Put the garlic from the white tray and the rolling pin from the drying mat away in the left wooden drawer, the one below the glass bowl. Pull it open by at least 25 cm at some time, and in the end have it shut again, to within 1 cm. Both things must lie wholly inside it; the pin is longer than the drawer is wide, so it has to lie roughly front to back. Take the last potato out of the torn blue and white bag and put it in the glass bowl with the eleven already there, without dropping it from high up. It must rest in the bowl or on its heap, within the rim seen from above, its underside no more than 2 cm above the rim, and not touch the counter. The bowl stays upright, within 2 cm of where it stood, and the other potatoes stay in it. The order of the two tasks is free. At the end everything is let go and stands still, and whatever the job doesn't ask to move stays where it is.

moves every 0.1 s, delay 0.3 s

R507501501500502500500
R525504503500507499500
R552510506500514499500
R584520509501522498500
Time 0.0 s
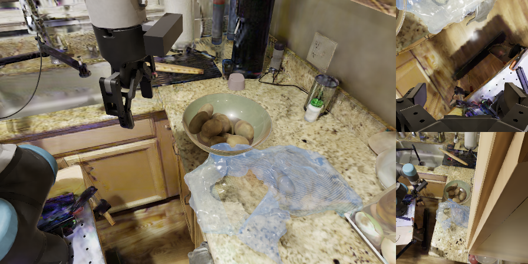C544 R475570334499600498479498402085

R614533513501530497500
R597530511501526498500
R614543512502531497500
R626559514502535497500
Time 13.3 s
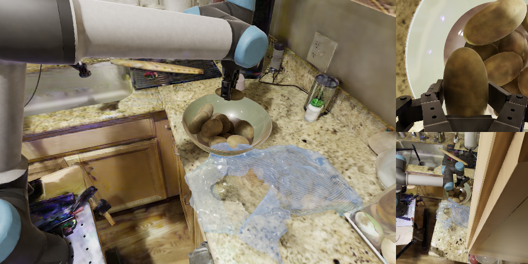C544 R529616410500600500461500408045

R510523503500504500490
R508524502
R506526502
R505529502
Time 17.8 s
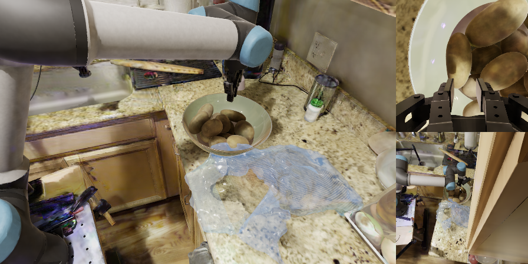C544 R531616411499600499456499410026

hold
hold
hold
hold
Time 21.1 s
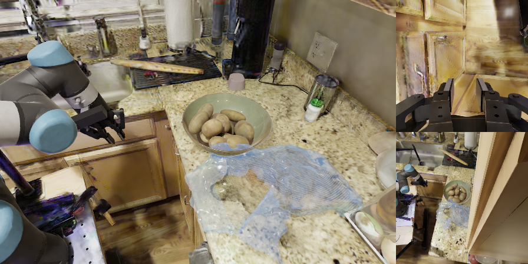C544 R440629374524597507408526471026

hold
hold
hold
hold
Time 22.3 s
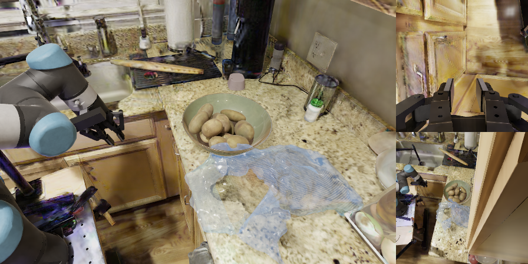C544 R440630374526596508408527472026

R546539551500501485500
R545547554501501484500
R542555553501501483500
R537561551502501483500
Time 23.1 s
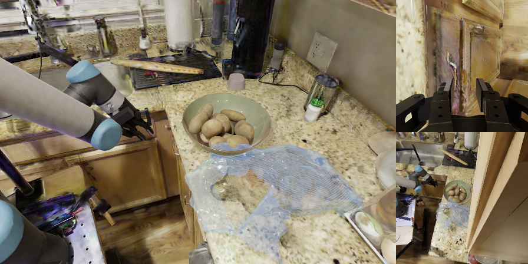C544 R459647396547588508416547473026

R507556518503502488500
R503547512502501490500
R502535508502501493500
R501523504501501495500
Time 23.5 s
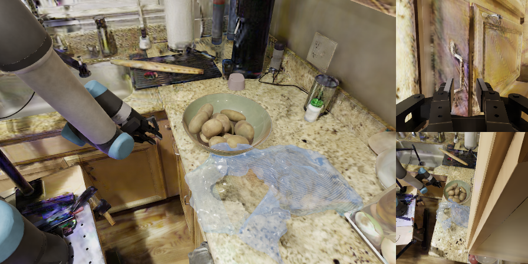C544 R463663404558581509422558476026

R501514502
R501508501
R501505501
R501503501
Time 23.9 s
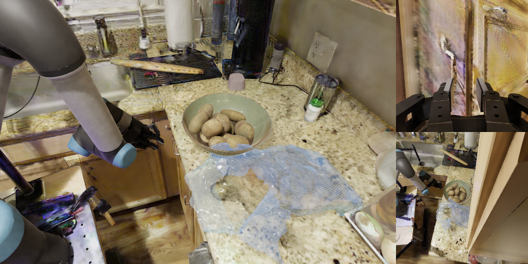C544 R464671406563577510426563477026

hold
hold
hold
hold
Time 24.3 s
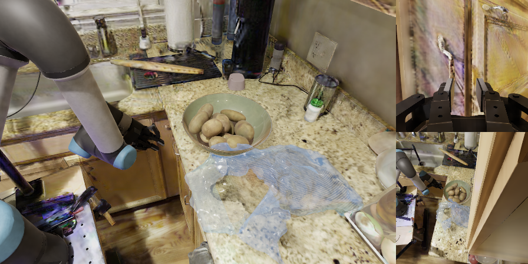C544 R464673407564576510427564478026

hold
R504502501500500498500
R509505503500501495500
R514508505500502492500
R518510506499503491500
R519511507499503490500
R519511507499503490500
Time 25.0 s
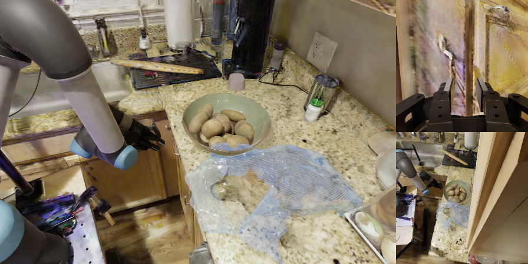C544 R465674407565575510428566478026

R519512506499503491500
R519512505500503492500
R519513505500502493500
R520514504500502494500
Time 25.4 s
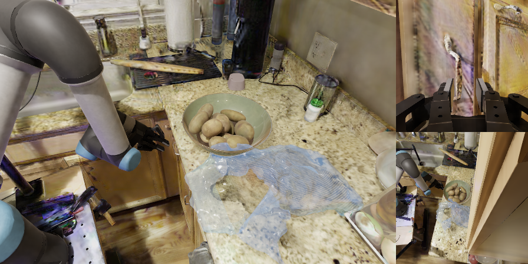C544 R469677409571570508433571480026

R520514504500502495500
R517512502500501496500
R514510501
R511508501
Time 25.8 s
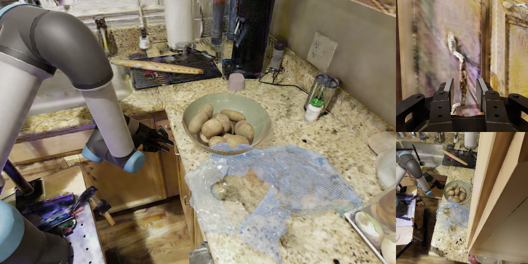C544 R473679410575566506436575481026

R509506500
R507504500500500500474
R505503500500500500474
R500500500500500500474
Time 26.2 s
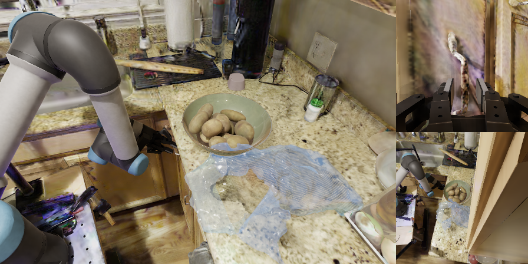C544 R477682411577563506438577481026

hold
R500500500500500500485
R498498499500500500490
R498498499500500500490
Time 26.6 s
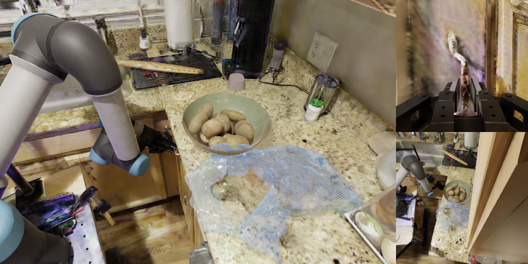C544 R478683411577563506439577481012

R498498499500500500490
R492498497499500503490
R487499496498500506490
R482499494498500508490
R479499493497500510490
R477499493497500511490
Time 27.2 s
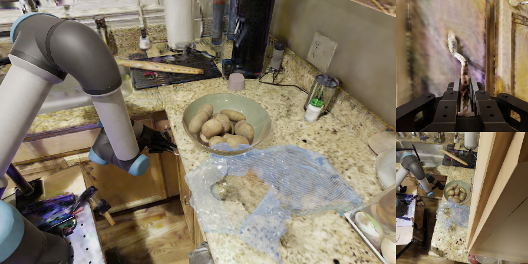C544 R477683411577563506439577481010

R479499493497500510490
R479499493498500509491
R478499493498500507491
R477499493498500506491
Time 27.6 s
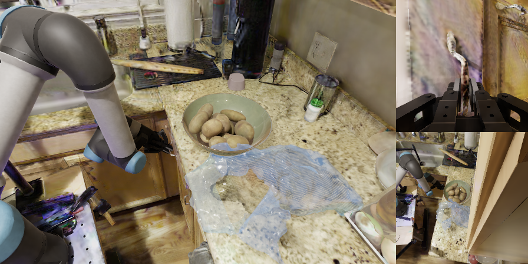C544 R473683409572569504433571479009

R476499493498500506491
R476499492499500506491
R476499492499500506491
R476499492499500506491
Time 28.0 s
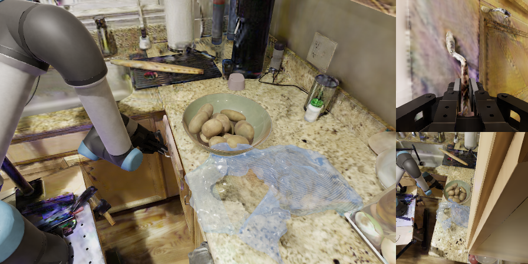C544 R467683408567574503428566478009

R477499493499500506491
R477499493499499505491
R477499493500499504491
R476499493500499503491
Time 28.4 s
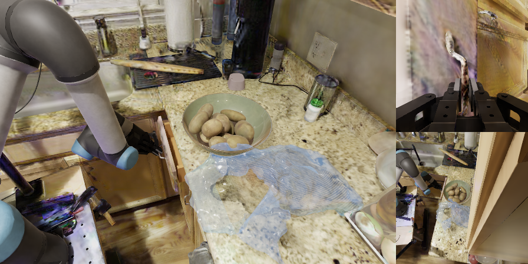C544 R462683406564577502425562477009

R476499493
R476499493501499502491
R475499493501499502491
R475499493501499503491
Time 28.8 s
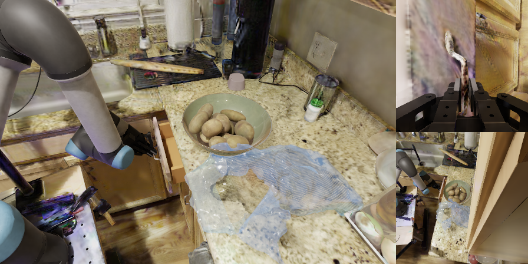C544 R456683404561579502423560477009

R477499493
R480499494
R483499495
R488499496500500501514
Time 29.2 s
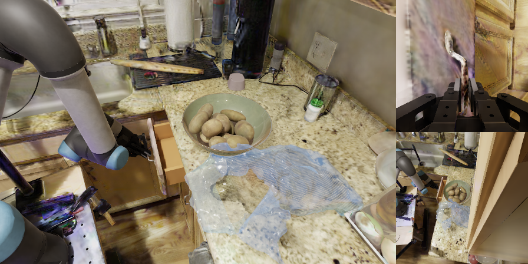C544 R450683403560580503422558476009

R492499498500500500513
R496499498500500500513
R498499499500500500513
R499499499500500500509
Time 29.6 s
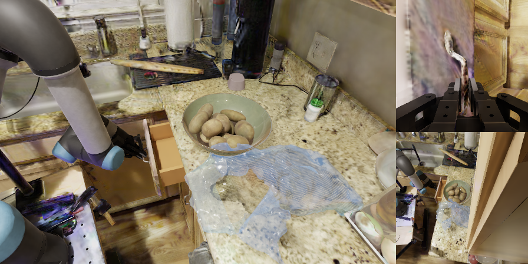C544 R446683401558581503422557476009

hold
hold
hold
hold
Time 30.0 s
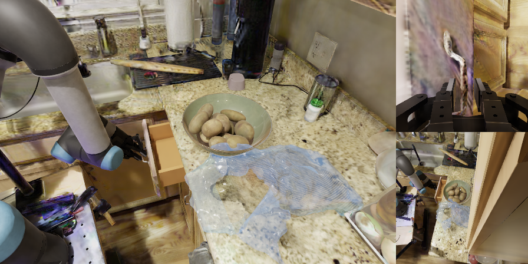C544 R446683401558581503422557476022

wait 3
R498495499500499501500
R496490498501499502500
R494484497501499503500
R493481496501499503500
R492479495501499504500
R492478495501499504500
R493482496501499503500
R496482494501498505500
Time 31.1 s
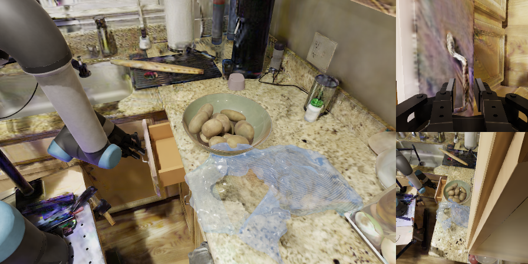C544 R444679400557582504421556476022

R499482493502498506500
R502481491502497507500
R503480490503497508500
R504479489503497509500
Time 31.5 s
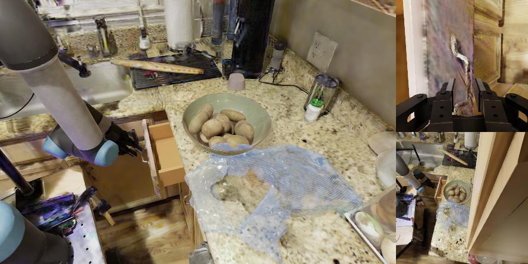C544 R443675399555584505419554476022

R503483491502497507500
R506484491502498508540
R509486492501498509540
R512486491500498511540
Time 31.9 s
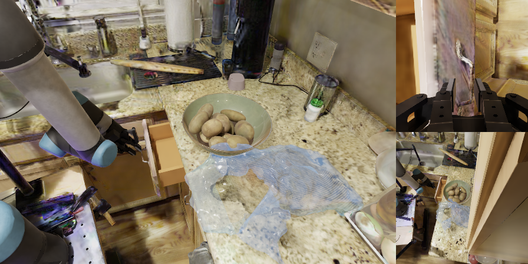C544 R443670397549587508417550475022

R514485491500498512540
R514485491500499512529
R513488493499499511514
R512491494499499510500
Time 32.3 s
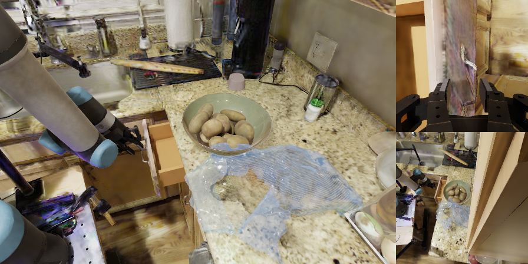C544 R445666395542590510414543474041

R511494496499500508500
R510496497499500507500
R510497498499500505500
R509497499499500505500
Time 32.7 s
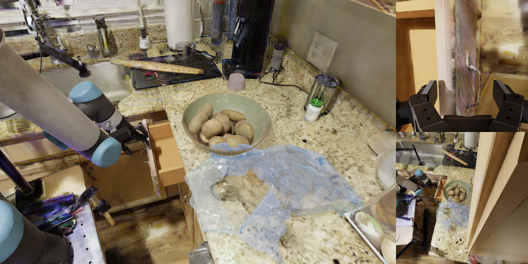C544 R448663393533594510410534473062

R509498500499500504500
R508498500499500504500
R507498500499500503500
R507498500499500503500
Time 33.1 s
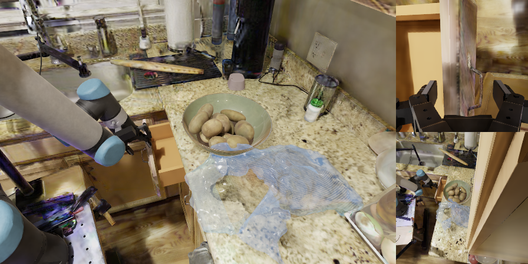C544 R450662392528596509409529472062

R506498500
R506498500499500502500
R505498500500500502500
R505498500500500502500
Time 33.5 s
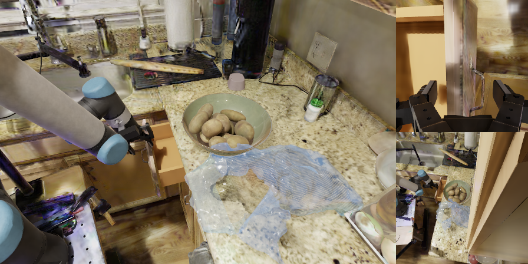C544 R451662392525596508408526472062

R505498501500500503500
R505498501
R506498501
R506498500499500502500
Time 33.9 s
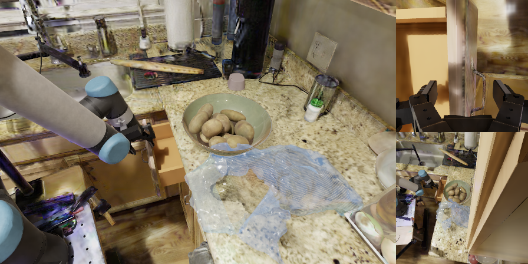C544 R452662392524597507407525472062

R506498500
R505499500499500502500
R504499501
R503499501
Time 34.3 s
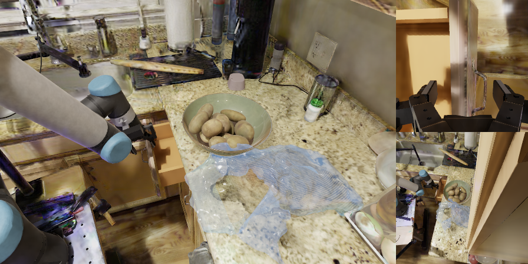C544 R453661392522597507407523472062

R503499501
R502499501
R502499501
hold
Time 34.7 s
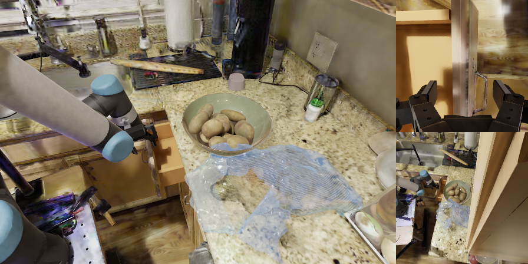C544 R454661392520598506406521472062

hold
hold
hold
hold
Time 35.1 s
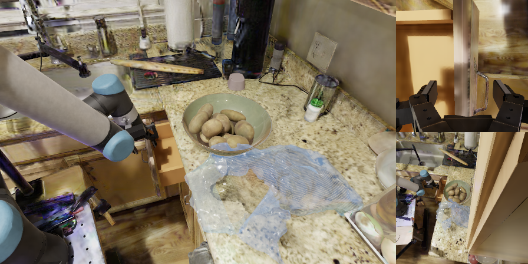C544 R454661392520598506406521472062

R500506500499500503500
R501512500499500506500
R501518499498500508500
R501523499497500510500
R501525499497500511500
R495523498497500510500
R489519496497500510500
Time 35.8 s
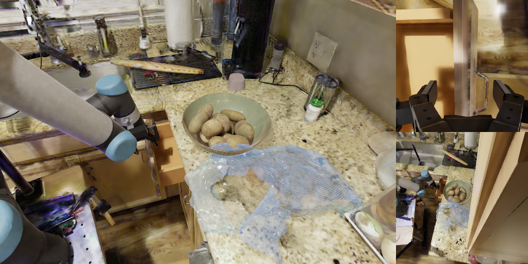C544 R455662392518598505406518472062

R483516495497500509500
R480514494497500508500
R480512494497500507500
R479509494498500506500
